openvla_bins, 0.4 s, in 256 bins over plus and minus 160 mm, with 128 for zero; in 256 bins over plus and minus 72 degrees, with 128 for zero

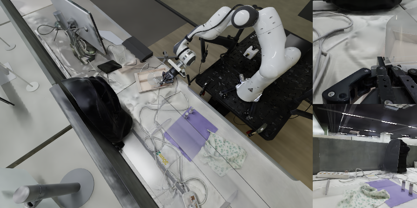R 39 -168 1179, -75 66 7, -59 -71 39, 6. Camera 1032, 0 -45 -89

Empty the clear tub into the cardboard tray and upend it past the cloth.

128 128 128 128 128 128 1
